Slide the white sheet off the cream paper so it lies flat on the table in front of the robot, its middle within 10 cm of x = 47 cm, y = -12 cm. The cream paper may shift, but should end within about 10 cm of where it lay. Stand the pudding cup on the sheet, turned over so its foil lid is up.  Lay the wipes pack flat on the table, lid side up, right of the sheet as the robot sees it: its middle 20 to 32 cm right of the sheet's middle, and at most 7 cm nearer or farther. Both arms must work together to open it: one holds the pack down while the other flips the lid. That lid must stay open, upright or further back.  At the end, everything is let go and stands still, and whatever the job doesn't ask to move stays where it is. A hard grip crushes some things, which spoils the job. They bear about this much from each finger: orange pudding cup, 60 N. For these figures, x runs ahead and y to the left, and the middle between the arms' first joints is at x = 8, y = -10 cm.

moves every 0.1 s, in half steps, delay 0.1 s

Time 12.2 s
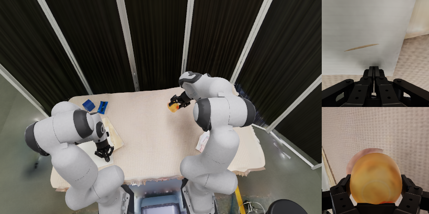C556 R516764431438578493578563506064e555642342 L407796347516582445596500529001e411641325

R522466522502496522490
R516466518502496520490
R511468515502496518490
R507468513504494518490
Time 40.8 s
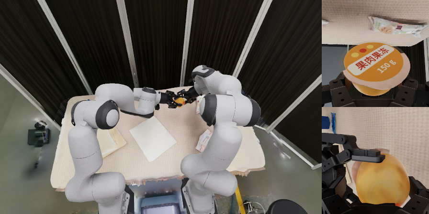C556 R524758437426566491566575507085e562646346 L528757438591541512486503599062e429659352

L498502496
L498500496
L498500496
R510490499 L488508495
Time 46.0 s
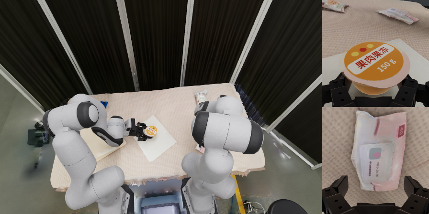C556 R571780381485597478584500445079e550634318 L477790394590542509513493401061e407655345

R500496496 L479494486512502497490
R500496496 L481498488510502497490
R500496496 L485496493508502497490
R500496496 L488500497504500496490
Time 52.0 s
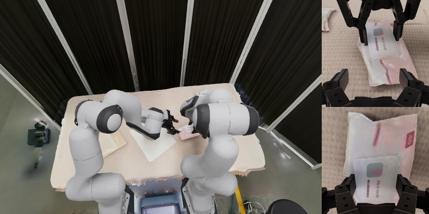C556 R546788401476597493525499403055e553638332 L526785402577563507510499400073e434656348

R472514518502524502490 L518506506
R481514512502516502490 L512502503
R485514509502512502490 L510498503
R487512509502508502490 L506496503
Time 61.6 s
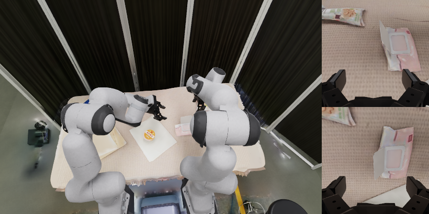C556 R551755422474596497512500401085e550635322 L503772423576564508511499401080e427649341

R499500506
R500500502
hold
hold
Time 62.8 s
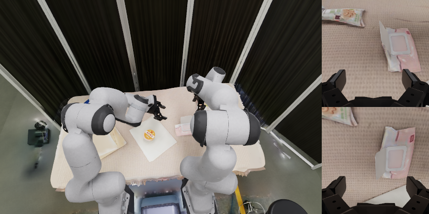C556 R551755423474596497512500401085e550635323 L503771423576564508511499401080e427650341

hold
hold
hold
hold
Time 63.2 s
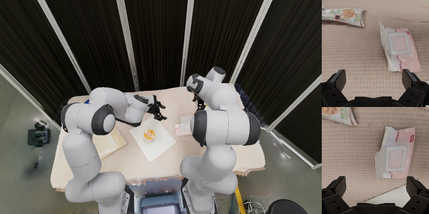C556 R551755423474596497512500401085e550635323 L503771423576564508511499401080e427650341

done
